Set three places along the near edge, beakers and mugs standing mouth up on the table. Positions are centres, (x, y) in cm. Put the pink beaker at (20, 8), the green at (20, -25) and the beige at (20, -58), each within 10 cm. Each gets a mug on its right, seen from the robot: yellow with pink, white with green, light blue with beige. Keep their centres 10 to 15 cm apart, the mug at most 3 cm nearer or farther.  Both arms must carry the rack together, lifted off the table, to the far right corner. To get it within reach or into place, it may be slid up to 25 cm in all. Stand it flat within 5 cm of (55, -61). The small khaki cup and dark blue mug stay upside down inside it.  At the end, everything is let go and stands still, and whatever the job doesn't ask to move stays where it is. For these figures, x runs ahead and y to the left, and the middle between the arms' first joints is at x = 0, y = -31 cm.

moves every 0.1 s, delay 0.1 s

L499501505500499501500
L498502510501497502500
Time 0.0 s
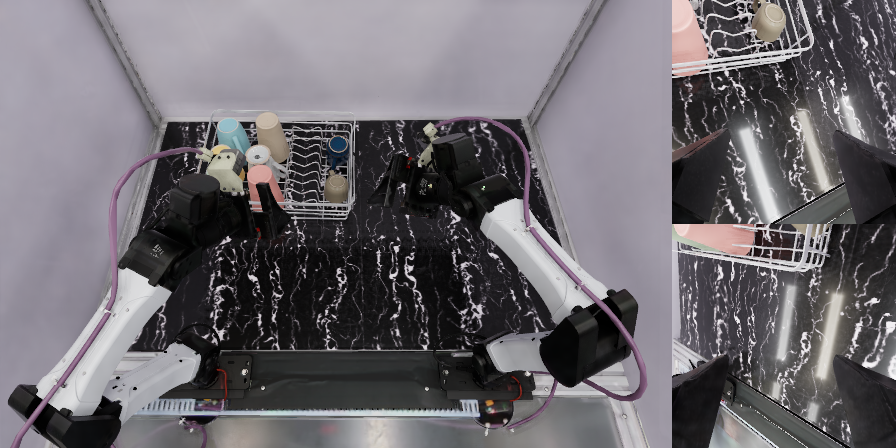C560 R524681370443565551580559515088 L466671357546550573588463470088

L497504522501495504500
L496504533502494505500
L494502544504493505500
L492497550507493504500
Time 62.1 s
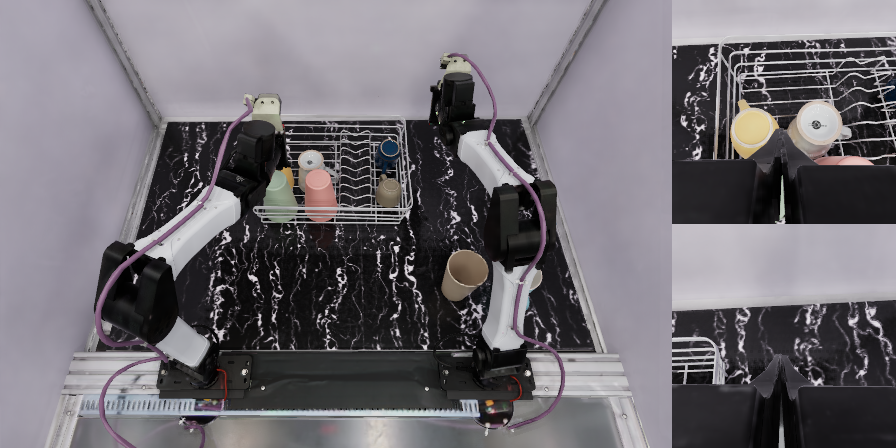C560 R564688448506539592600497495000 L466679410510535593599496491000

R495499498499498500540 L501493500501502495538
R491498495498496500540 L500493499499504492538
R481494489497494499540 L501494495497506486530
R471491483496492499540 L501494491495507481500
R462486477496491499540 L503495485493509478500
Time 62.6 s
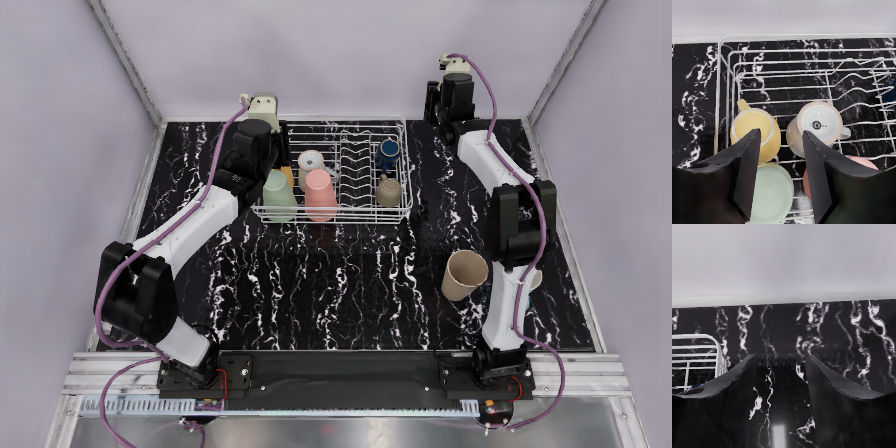C560 R562688448504541591600497497049 L465679410513535593599491490037

R456480473496490499530 L505498480492511477500
R457480471496491499509 L507505477490512477500
R460483471495491498500 L508510475488512477500
R461488472494492498500 L509511475487512477500
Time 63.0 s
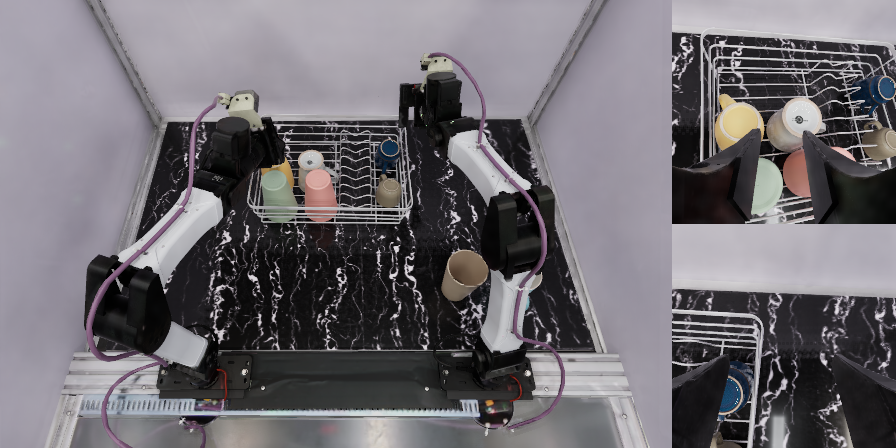C560 R548683440495544590600497507086 L464677406526535590594470484037

R461490473494492498500 L509509475487512476500
R461490473495492499500 L508507474488513476500
R461486474496492499500 L508506474488513476500
R461483474497493500500 L509505474489513476500
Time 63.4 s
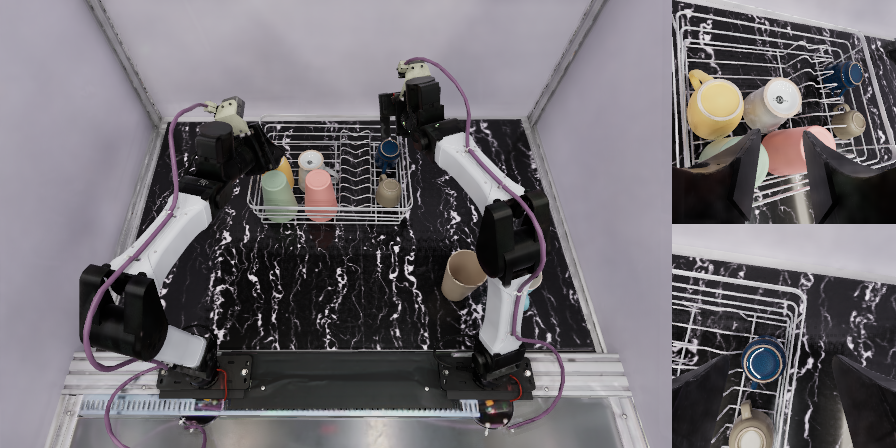C560 R537685433489550586599496515086 L464679402538537585586453482037

R461482474498493500500 L510503474489513476500
R461483474498493500500 L510501474490513476500
R463485474497493499500 L509498475491513475500
R464484475497494499500 L509496476492513475500
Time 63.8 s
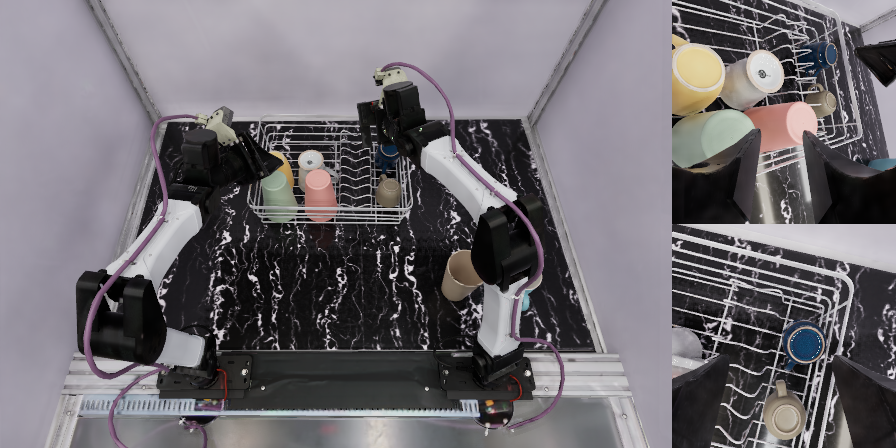C560 R524685426481554582597496525086 L464682397551537577574436482037

R464484476498494499500 L509495475493513475500
R464488475497494499500 L509494475493513475500
R464492475497494499500 L508493475493513476500
R465494475496495498500 L507492475493513476500
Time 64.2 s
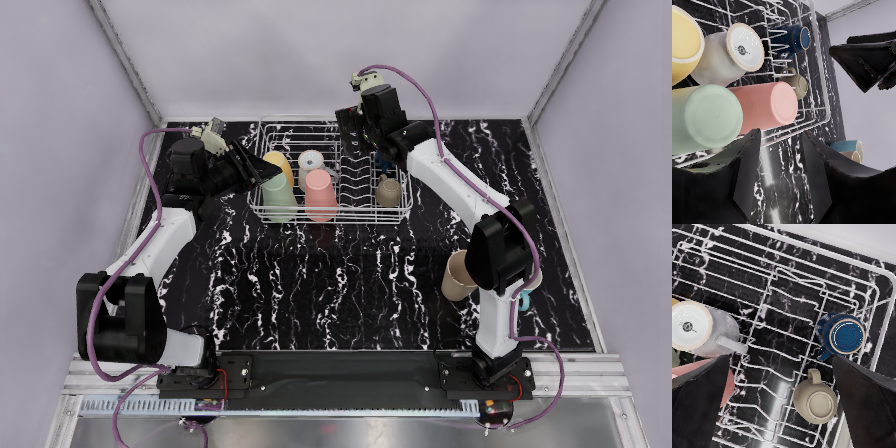C560 R512682418474556579594497533086 L464683392563532571558420484037

R464496477496495498500 L507492475493514476500
R465504478496495497500 L507493474493514476500
R466514480495495497500 L506494474493514476500
R478522487494498495500 L505495479494511482500
